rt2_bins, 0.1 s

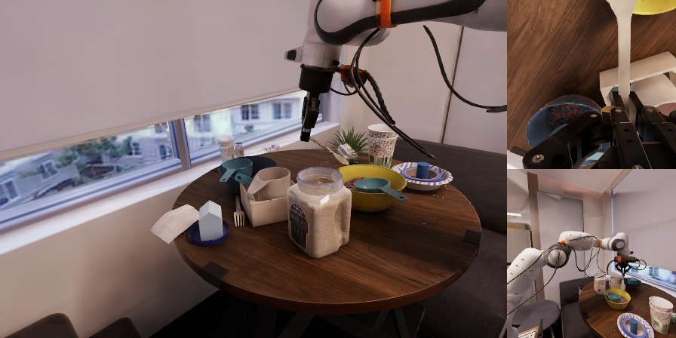R 749 29 173, 15 10 -98, -65 76 -2, 10. Camera 303 626 393, 68 -63 -38, -70 -71 -7

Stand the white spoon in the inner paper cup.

0 126 118 133 129 122 119 255
